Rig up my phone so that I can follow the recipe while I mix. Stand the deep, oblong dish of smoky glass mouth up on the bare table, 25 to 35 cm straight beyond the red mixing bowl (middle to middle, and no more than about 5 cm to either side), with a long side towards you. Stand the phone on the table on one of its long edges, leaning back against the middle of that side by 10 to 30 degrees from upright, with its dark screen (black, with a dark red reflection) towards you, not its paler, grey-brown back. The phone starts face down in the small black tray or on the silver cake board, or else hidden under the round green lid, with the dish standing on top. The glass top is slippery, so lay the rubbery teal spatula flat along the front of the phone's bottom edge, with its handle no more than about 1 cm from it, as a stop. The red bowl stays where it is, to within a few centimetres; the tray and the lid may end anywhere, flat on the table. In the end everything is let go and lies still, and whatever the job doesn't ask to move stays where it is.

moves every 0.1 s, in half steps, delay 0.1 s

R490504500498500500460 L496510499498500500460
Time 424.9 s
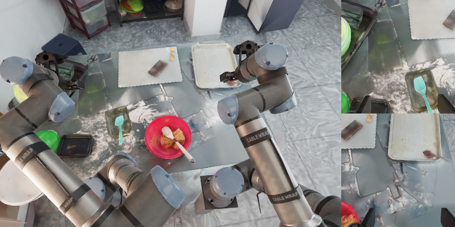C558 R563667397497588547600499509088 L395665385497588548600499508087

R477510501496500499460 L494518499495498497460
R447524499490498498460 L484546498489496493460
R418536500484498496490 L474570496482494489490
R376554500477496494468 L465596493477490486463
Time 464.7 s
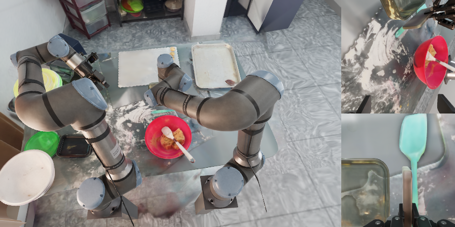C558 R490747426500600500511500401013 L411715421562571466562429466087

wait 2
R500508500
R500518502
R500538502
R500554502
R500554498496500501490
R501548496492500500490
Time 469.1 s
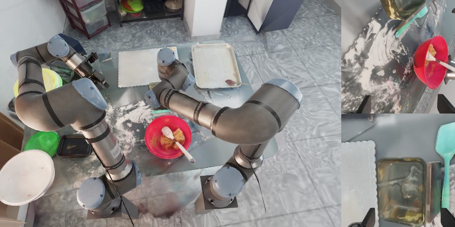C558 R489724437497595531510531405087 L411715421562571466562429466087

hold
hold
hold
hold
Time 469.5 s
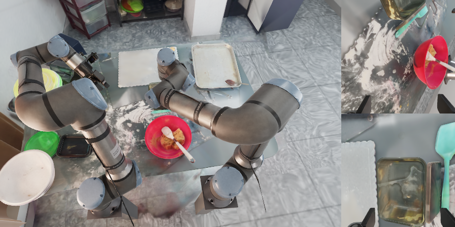C558 R489724437497595531510531405087 L411715421562571466562429466087

hold
hold
hold
hold
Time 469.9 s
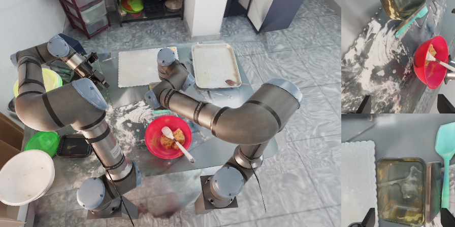C558 R489724437497595531510531405087 L411715421562571466562429466087

done
